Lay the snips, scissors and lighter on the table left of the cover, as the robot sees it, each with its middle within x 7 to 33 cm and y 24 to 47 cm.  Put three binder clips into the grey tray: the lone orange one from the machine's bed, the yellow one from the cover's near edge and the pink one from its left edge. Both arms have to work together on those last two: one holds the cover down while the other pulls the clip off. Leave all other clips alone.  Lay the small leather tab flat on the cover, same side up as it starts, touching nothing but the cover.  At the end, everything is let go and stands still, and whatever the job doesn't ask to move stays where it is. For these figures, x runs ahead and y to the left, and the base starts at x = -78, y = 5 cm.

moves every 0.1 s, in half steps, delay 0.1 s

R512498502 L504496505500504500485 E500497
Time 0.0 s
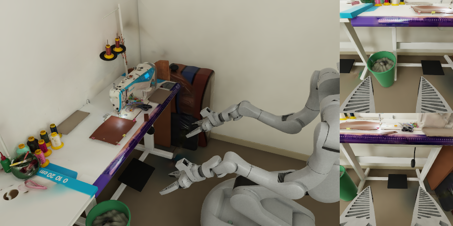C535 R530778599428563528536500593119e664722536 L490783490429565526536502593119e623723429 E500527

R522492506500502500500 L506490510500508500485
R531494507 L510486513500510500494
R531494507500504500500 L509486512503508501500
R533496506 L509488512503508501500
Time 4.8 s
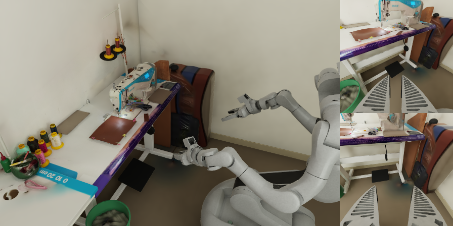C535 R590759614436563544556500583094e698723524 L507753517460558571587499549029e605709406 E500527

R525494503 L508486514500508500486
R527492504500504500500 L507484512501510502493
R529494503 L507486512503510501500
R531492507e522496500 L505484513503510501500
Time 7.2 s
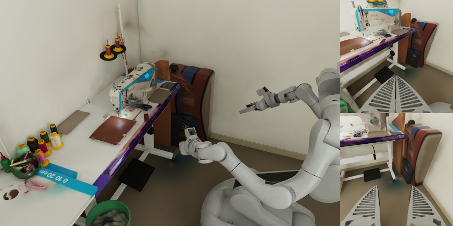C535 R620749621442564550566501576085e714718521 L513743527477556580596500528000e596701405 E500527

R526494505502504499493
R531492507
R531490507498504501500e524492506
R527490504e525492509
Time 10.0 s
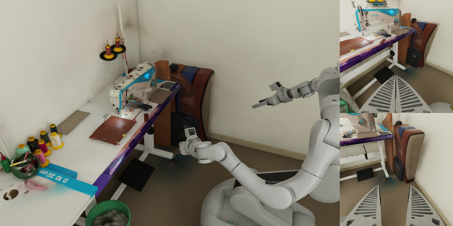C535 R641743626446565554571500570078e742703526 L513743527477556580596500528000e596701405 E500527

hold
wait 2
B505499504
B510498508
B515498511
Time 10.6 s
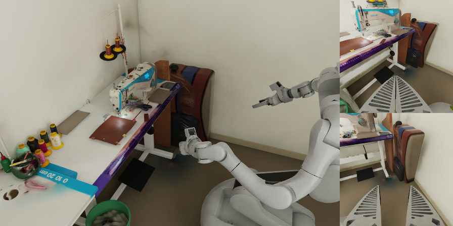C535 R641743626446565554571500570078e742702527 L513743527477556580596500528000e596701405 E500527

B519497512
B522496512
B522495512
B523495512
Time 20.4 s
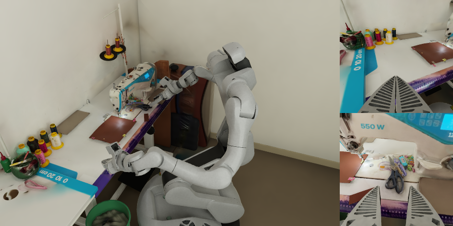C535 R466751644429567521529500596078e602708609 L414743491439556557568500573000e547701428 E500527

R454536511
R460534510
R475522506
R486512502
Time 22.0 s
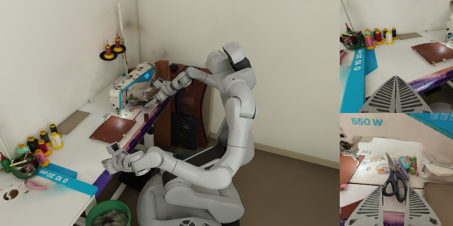C535 R458754645429567522530500595064e594712614 L414743491439556557568500573000e547701428 E500527

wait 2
R511496480500484500490
R523496457500466500490
R533500449502460498490
R533504445502460498490
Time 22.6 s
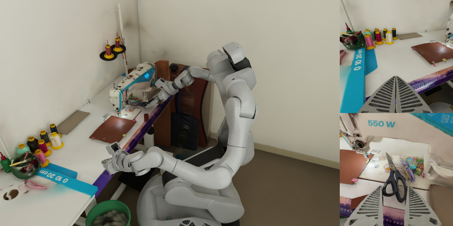C535 R460752639426567511516501599064e600705619 L414743491439556557568500573000e547701428 E500527

R520502438502464498490
R509504435502470498490
R489502431500476498490
R478502425500480498490
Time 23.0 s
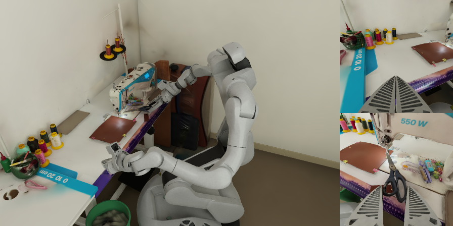C535 R463753627426567495493500600064e606696627 L414743491439556557568500573000e547701428 E500527

R473500427500482500490
R469498428500484502490
R466498432500486500490
R464496435500488500490e446536506
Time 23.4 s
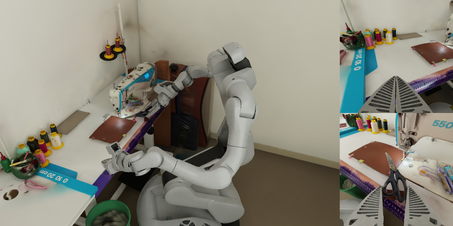C535 R458753613427567486481500598064e600698631 L414743491439556557568500573000e547701428 E500527

R460496433500488502490
R456494434500490502490
R457496442500492500490
R452494444500494500490
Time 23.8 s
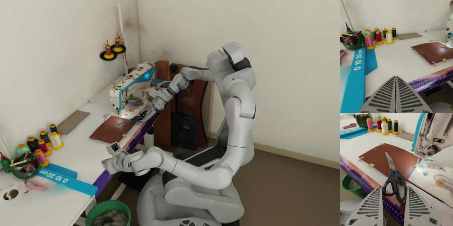C535 R451753599429567480474500596064e589705631 L414743491439556557568500573000e547701428 E500527

R448494445
R446494447500496502490
R444492446e425520500
R444494446e421516501
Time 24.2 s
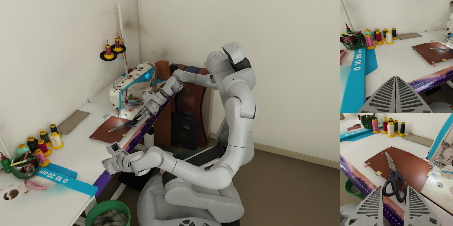C535 R442754588430568478471501596064e574712629 L414743491439556557568500573000e547701428 E500527

R443492450502498502490
R443490450
R443492448
R443490448e426506492
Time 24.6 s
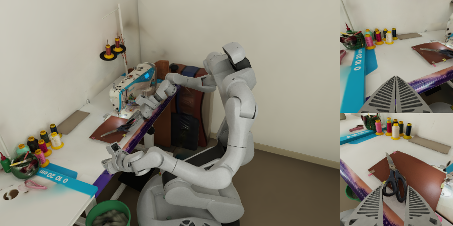C535 R433754577430568478470500595064e560716627 L414743491439556557568500573000e547701428 E500527

R444490446500498502490e425498500
R439490454
R441490450
R444490446500498502490e431500477
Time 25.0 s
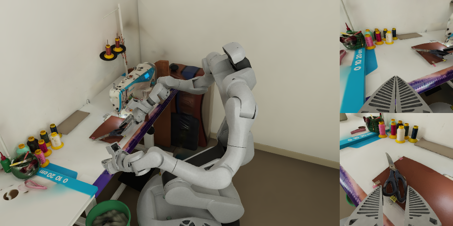C535 R423754567430568477469500595064e546717624 L414743491439556557568500573000e547701428 E500527

R444490444e430494481
R441488452
R439488450500498502490
R442490446
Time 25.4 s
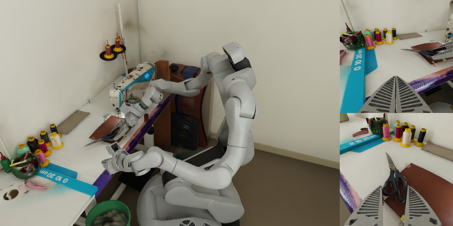C535 R413754556431568476467500595064e534717618 L414743491439556557568500573000e547701428 E500527

R443488448
R444492446
R442492448500498502490e443486466
R442492448e446482471
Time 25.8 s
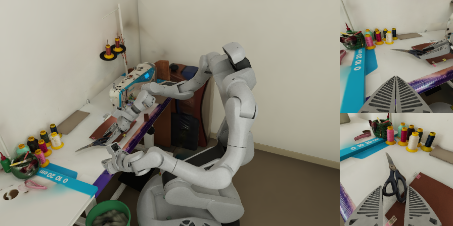C535 R403754545431568475466500594064e523716609 L414743491439556557568500573000e547701428 E500527

R436492455
R434498455
R436500455
R438500460
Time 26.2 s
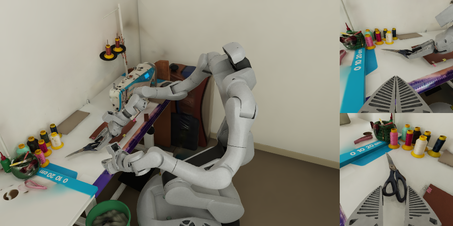C535 R392755536431568475466500594063e514713602 L414743490439556557568500573000e547701428 E500527

R445500467
R454500474
R461502478
R469500481
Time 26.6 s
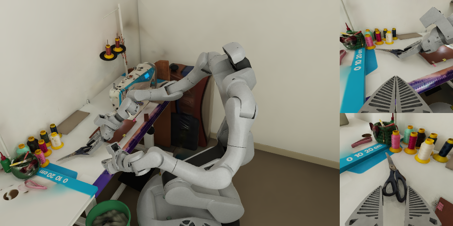C535 R383757530431568475466500594063e507710596 L414743490439556557568500573000e547701428 E500527

R480498489
R487502492
R491510492
R493512491
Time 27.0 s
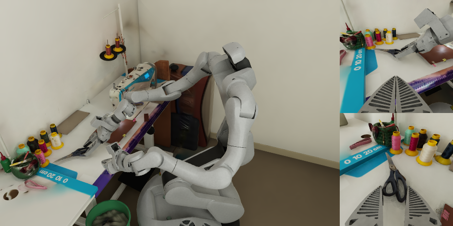C535 R379758529430567475466500594063e505708594 L414743490439556557568500573000e547701428 E500527

R493508493
R493506495
R493506495
R495508493
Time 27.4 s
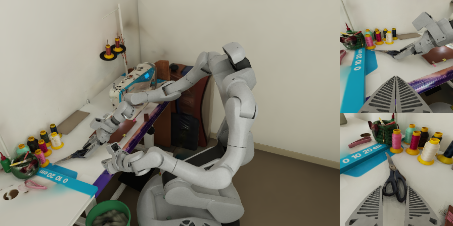C535 R378760528430567475466500594063e505708593 L414743490439556557568500573000e547701428 E500527

R495506493
R497500495500498500517
R500500498500498500517
R500500500502498500516
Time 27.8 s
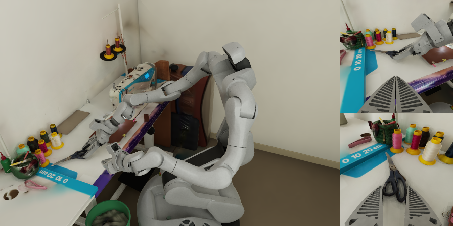C535 R378761527430567474466500594070e504708592 L414743490439556557568500573000e547701428 E500527

hold
hold
hold
hold
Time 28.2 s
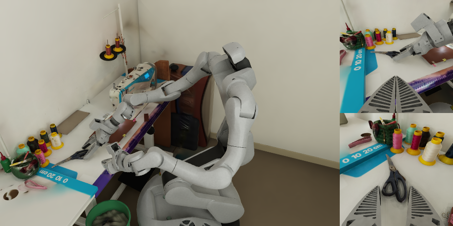C535 R378761527431567474465500594078e504708593 L414743490439556557568500573000e547701428 E500527

hold
R502494500 L498502512500502498500
R502488500 L496504524
R502484502 L495502530500502500500
R502482502 L494504527500502500500
R502484502 L494502525
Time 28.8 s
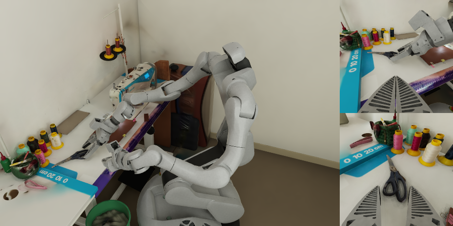C535 R378759527431567475465499594078e504707593 L413743495441556558570500572000e545701429 E500527

R501486506500498498494 L494502523500502500500
R502488511500494498494 L494504525
R500486512500492498500 L494504527498502500500
R500488514502492498500 L494504527
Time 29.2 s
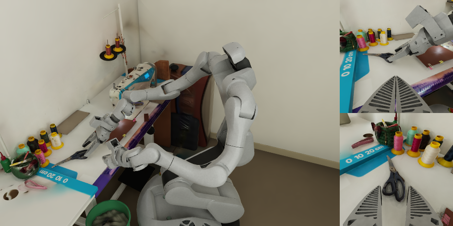C535 R379757528432568473462498593072e503706595 L413744501442556559571500570000e543702431 E500527

R500488512502492498500 L492504527500502500500
R503490509502492498500 L494506527500504500500
R502490511502492498500 L492502527
R503494505500494498500 L493498517
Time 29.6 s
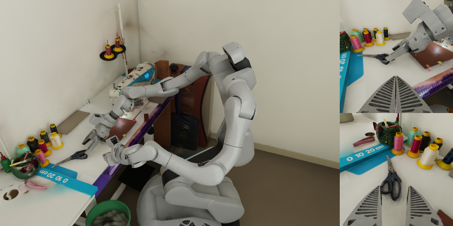C535 R379755531434569471457497590072e501704598 L412745506443556560572500569000e540702433 E500527

R501496506500494498491 L493500517
R503500507503490496491 L494506523498502500500
R499498516505490497500 L495506530
R496496522504492499500 L492504527500502500500
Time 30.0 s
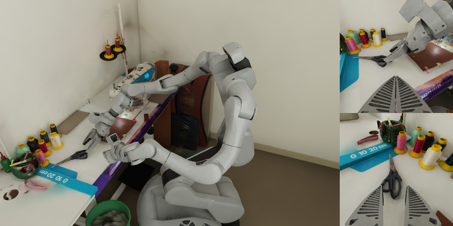C535 R380755532437571468451497587062e499702601 L411746511444557561573500568000e538703435 E500527

R497498520504492499500 L494504527
R497500520504490499500 L492502527500502500500
R497498520504490499500e485474528 L493502529500504500500
R494496515 L493502517
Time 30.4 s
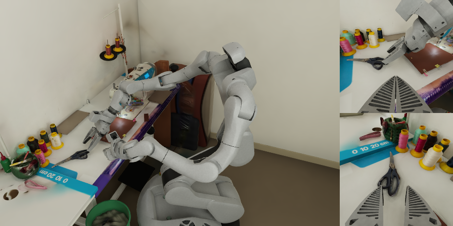C535 R380756535441573466445495583062e497699605 L410747517445557562575499567000e535703438 E500527

R491490517502494498491 L493500517
R499496516503488496491 L494502523498502500500
R494494527507486497500 L493502529
R491492529507486497500 L492502527500502500500
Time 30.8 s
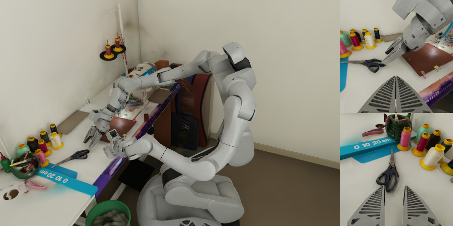C535 R380756538445575463439494579053e494694609 L409747522447557562576500565000e533703440 E500527

R490488525504488499500 L494504525
R491488521502490500492 L492502525500502500500
R493492517502492500492 L492502527500504502500
R493494517504492499500 L491502529
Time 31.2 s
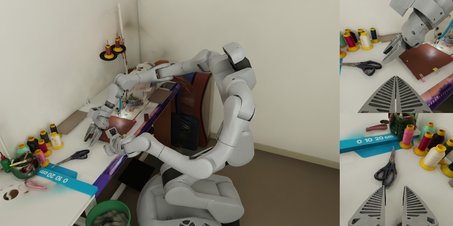C535 R380755542450578461432493573047e492689613 L409748527448557563577499564000e530703442 E500527

R495494517504490499500 L493502529498502500500
R494490515502490500500 L493502531
R491492517502490500500 L492502527500502500500
R493494517504490499500 L494504527
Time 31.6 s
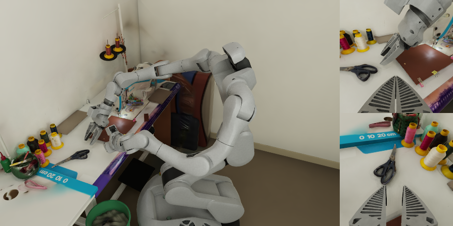C535 R380755545454579460427492567044e491686615 L408749533449558564578500562000e527702445 E500527

R492492511 L493500517
R492492509502496500491 L495500519500502502500
R496498512502492498491 L492502525498504502500
R495494515502490498500 L493502531
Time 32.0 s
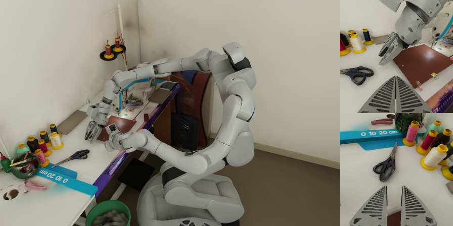C535 R380755547458581460423491563037e489683615 L407750537450558565579500561000e525702448 E500527

R494490515502490500500 L491500529500502500500
R494492515502490500500 L493502529
R495494515504490499500 L491502529500504500500
R494494513504492499500 L491500531
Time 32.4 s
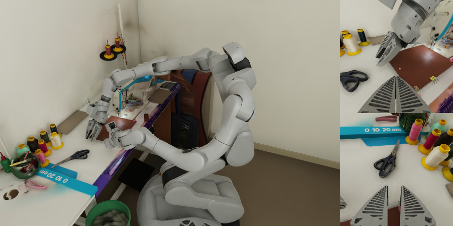C535 R381755550462583459418491557035e488680616 L406751543452558566580499560000e523702451 E500527

R493492505 L493498519
R495494505500494500492 L495500521
R498498510502490498492 L494502523500502502500
R496496514504490499500 L493502529
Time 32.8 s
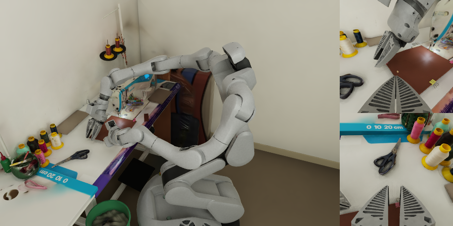C535 R380755553465584458415491553028e487678616 L405751548453558566581499559000e520701453 E500527

R494492509502490498500 L491502529498504500500
R496492510502490498500 L493502531
R496494512502490500500 L493498531
R496494512502488500500 L493500531500504502500
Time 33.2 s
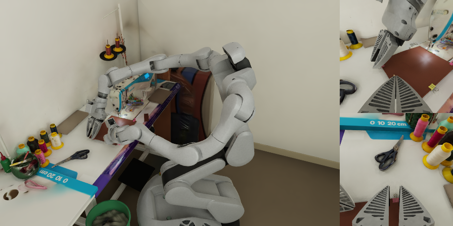C535 R380755556470586458412491546026e485676614 L404752553454559567582499557000e517699457 E500527

R497496508502492500500 L495500519
R494494499 L493500517
R499498496 L492506523
L492506525
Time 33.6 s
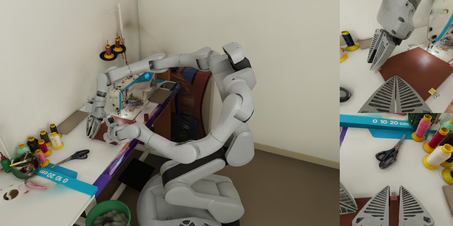C535 R380754557472586458410491542026e484675614 L404753558455559567583500556000e515698460 E500527

L492504523
L493504519500502500500
L493502517
L494500513
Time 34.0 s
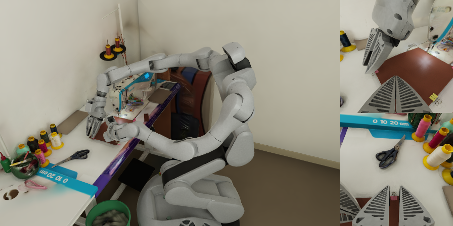C535 R380754557472586458410491542026e484675614 L402755561456559568583499555000e513697463 E500527

L494502513
L492506511
L492506511
L492504509
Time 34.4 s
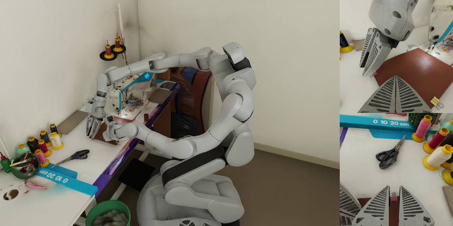C535 R380754557472586458410491542026e484675614 L401756564456559568584499555000e512696465 E500527

L493504507
L493504507
L495504507
L494504509
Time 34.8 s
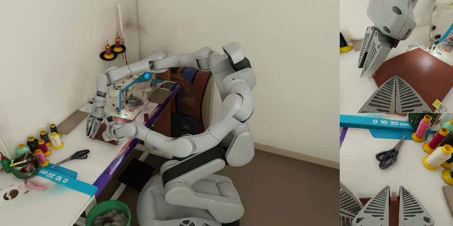C535 R380754557471586458410491542026e484675614 L401757565456559568584499555000e511696466 E500527

L492504509
L493504507
L493504507
L493504507
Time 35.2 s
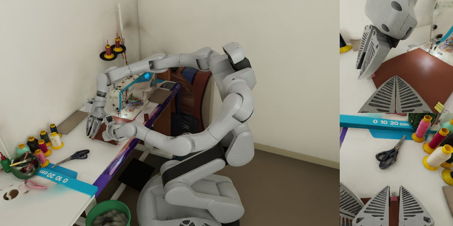C535 R380754557471586458410491542026e484675614 L400758567456559568584499555000e510695468 E500527

L492504509
L495502507
L497500504
hold
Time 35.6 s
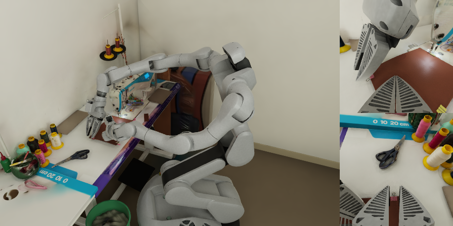C535 R380754557471586458410491542026e484675614 L399759568456559568584499555000e510694469 E500527

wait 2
R500506500 L498502500
R500512502500502500500
R499518504 L500502500
R502516502500504498500 L500504500
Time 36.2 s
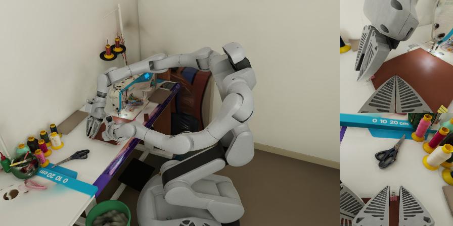C535 R380756557471586458410490542026e485675614 L399759568456559568584500555000e509694469 E500527

R502512500
R502510498 L500504500
R502510498 L500504500
R500510500 L500504500
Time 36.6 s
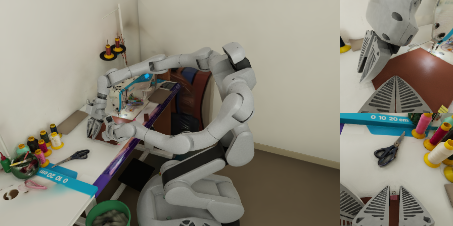C535 R380758558471587459410490543026e485676613 L399759568456559568584500555000e509694469 E500527

R500506498
R500506498
R500508498 L500504500
R500510500
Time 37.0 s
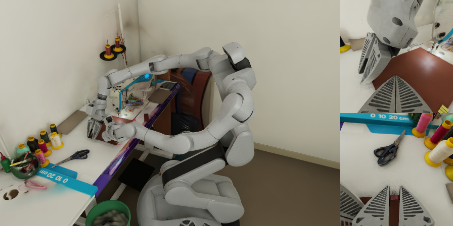C535 R380760558471587459411490544026e485677613 L399760568456559568584500555000e509694469 E500527

R500510500
R500506500498502500474 L500504500
R500502498498502500474 L500508500
R500498498498502500492 L500510500
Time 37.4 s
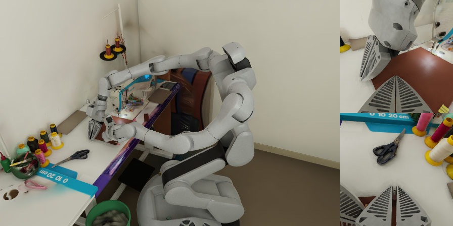C535 R380761558471586459411490544008e485678613 L398760568456558568584500555000e509694469 E500527

R501498496500500500494 L502512498
R503498496498500498494 L503512496
R503498496498500498494 L503510496
R503498496 L503510496
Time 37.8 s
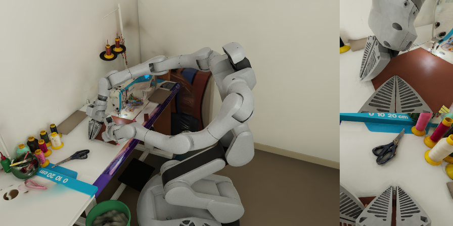C535 R380761558470586459411491545007e485678613 L398760568456558568584500554000e509694470 E500527

R503498496 L503510496
R503500496 L503510496
L503510496
L503510496
L503510494
L503510494
L503510494
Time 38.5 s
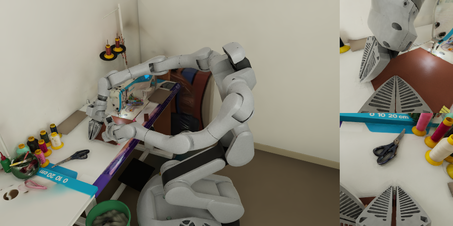C535 R380761558471586459411491544007e485678612 L398760569456558568584500554000e509694470 E500527

L503510494
L503510494
L503510496
R496500497 L503510496
R495500493 L503510494
R494498489 L503510494
R492498487 L505510497
R491500491 L505510497
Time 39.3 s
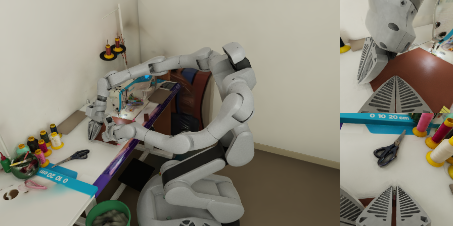C535 R380761556472586458411492545007e485678611 L398760568455558568584500555000e509694470 E500527

R492498497 L505510497
R492498497 L505508497
R490498496 L504508499
R489498494 L504508499
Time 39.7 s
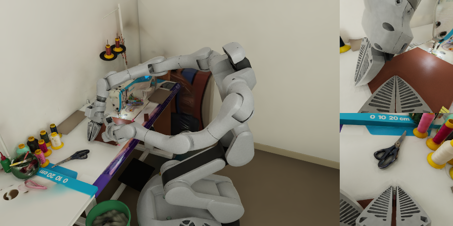C535 R380761554472586458411493545007e484677609 L398760568455558568584500555000e509694470 E500527

R489498494 L504508499
R490500500 L504508499
R491500505 L504506499
R494502511 L502504500
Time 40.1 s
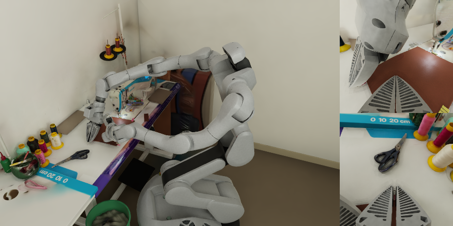C535 R379760552472586457411493544007e483677607 L398761568455558568584500555000e509694470 E500527

R494504511 L502504500
R494504511 L502504500
R497502508 L502504498
R497502506 L502504498
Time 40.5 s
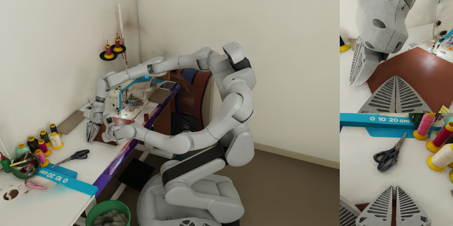C535 R378761552472586458411492544007e483677607 L398761568455558568584500555000e509694470 E500527

R497502504 L502504500
R499502504 L502504500
L502504498
L502504498
